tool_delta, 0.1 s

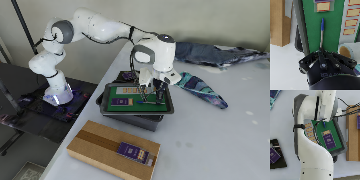R 125 576 600, 0 100 -1, 9 1 100, 7. Camera 714, 0 64 77, 100 0 0

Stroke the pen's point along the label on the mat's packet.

R501499501500500499496
